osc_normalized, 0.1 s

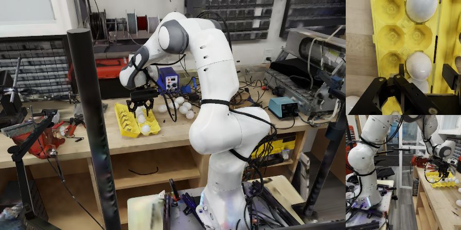R 609 225 67, 1 1 -100, -10 100 0, 63. Camera -585 289 772, 84 -17 -51, -20 -98 0

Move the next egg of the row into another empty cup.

[-0.001, 0.000, -0.016, 0.000, 0.000, 0.000, -0.41]
